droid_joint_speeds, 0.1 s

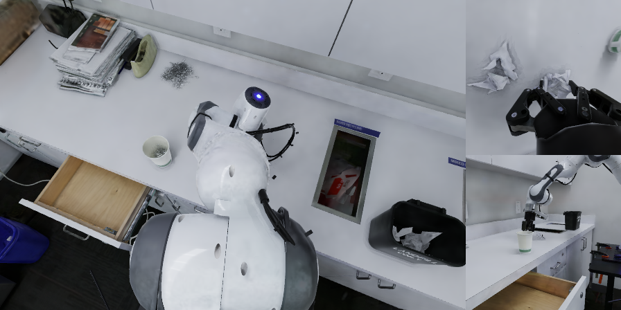R joints 11 33 4 -107 23 143 -8, 624 206 30, 0 27 -96, -5 96 27, 67. Camera 220 33 867, 41 15 -90, 33 -95 -1

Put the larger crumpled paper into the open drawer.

[0.00, 0.00, 0.00, 0.00, 0.00, 0.00, 0.00, 0.69]
